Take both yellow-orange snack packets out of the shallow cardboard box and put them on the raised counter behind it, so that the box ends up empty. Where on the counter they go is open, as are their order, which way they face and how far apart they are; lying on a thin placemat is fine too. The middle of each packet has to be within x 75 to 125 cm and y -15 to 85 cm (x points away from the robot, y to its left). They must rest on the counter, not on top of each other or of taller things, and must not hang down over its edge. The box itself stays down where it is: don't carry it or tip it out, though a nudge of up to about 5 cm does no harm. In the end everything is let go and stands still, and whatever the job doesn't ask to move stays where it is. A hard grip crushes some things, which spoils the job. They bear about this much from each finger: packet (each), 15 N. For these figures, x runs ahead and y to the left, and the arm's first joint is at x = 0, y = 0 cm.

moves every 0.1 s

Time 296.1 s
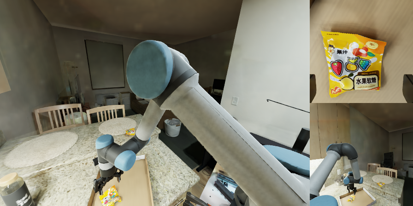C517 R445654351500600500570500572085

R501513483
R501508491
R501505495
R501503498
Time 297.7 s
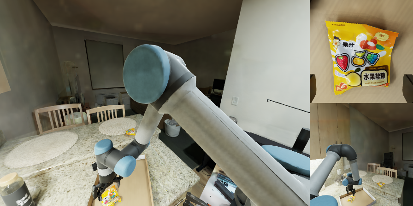C517 R445657347500600500570500572085

R499498500
R499498500
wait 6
R502505499
R504510498500499500500
R505521498
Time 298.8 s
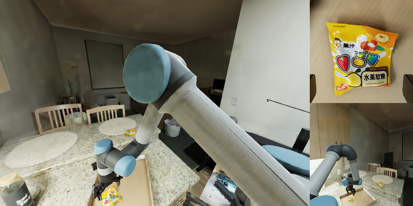C517 R445657348500600500570500572085

R507531497500498500500
R506537497
R505540498
R504537499
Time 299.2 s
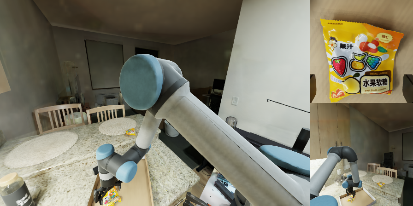C517 R446664347499600500569500573085

R502533499
R502526500
R501521500
R501515500
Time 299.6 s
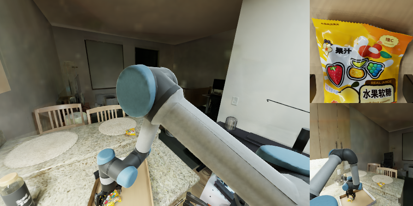C517 R446670347499600500569500573085

R501510500
R501507500
R501505500
R501505500500499499491
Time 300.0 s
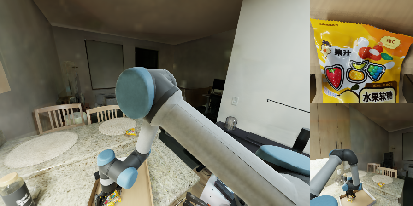C517 R446671347499600500568500573085

R501504500500499499491
R501504500500499499491
R501503500
R501502499
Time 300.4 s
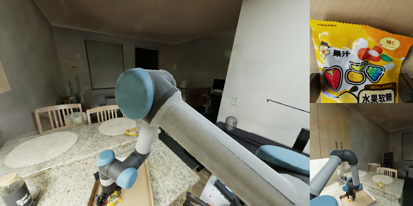C517 R446672347500600500568500573076

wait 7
R501494499
R501488499
R501470501
R500454503
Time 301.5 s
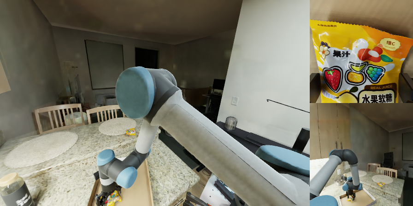C517 R446671347500600500568500573076

R497438509
R495428515
R495434515
R496443514
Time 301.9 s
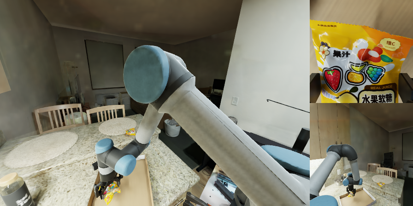C517 R445657349501600500568500574076

R498460510
R499473506
R500484503
R500490502
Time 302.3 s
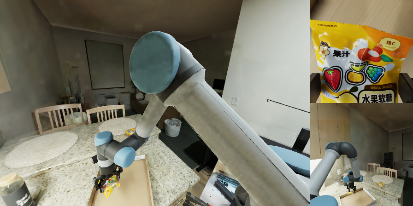C517 R445649351501600500568500574076

R500493501
R500494501
R500495501
R501497500
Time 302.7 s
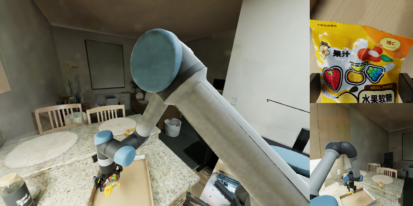C517 R445648352501600500568500574076

R501498500
hold
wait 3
R497496507
R495491514
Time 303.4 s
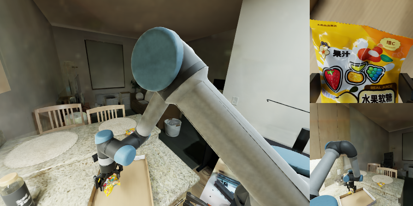C517 R445647352500600500568500573076

R488480534
R482471552
R475465574
R471462590
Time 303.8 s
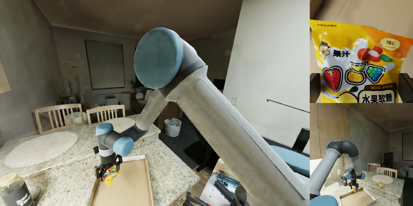C517 R441641363501600500568500573076

R467464602500501501500
R466468609
R465476613
R465481615
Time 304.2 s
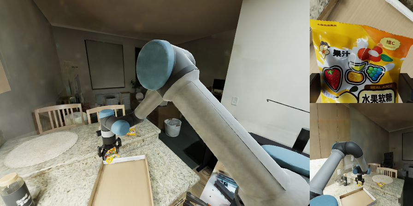C517 R433633388500600500569500573076

R465488616
R465494616
R466502614499501499500
R467508611
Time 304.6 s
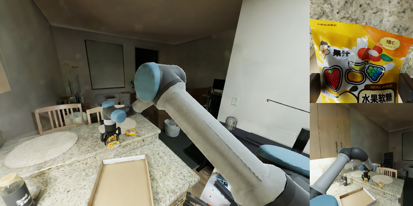C517 R424630417500600500569500572076

R470517601
R473524591
R479531572
R484537556
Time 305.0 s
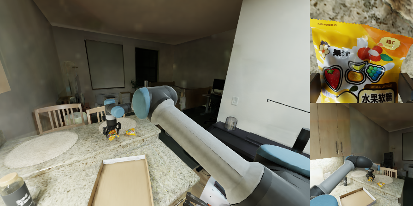C517 R417634439500600500569500572076

R491536536
R495533521
R498525511
R500518504
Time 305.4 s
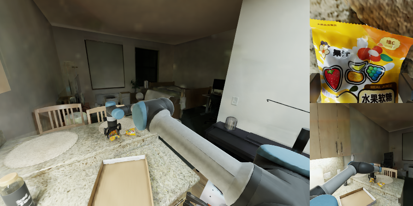C517 R415640446500600500570500572076

R501513501
R501509500
R501507500500500500509
R501506500500500500509
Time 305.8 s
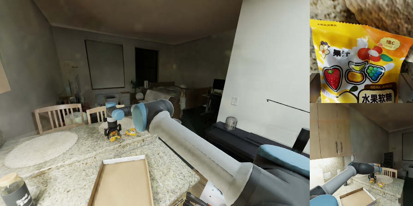C517 R415642447500600500570500572076

R500505499500500500509
R501505499500500500509
R501504499
R501503499
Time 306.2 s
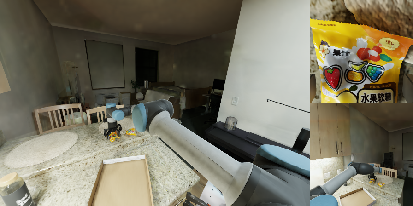C517 R415643447500600500570500572085

hold
hold
hold
hold
hold
R499498500
R499498500
R499498500
R499498500
R499498500
R499498500
R499498500
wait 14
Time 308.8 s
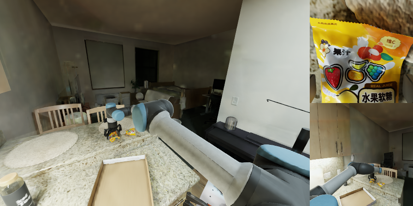C517 R415643446500600500570500572085

R500493500
R500486500
R502467499
R505450497
R510441492
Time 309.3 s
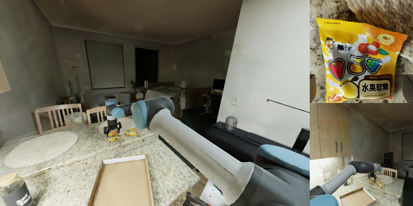C517 R415636446500600500570500572085

R515437488
R517447487
R517458488
R513473491
